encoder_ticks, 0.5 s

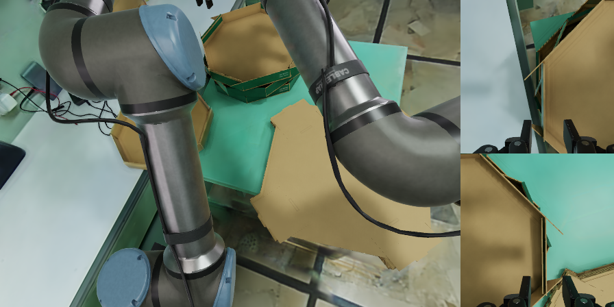R joints -47 -148 -17 -104 91 53, 706 173 217, 0 0 -100, -19 -98 0, 34. L joints -68 -132 -48 -91 91 33, 762 481 215, 0 0 -100, -18 -98 0, 34. Camera 91 13 751, 35 32 -88, 37 -91 -18
1510,361,1849,861,3089,2656,34,1280,548,1500,1013,3087,2419,34

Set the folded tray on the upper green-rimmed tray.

1510,361,1847,861,3089,2656,34,1281,550,1500,1012,3087,2420,34
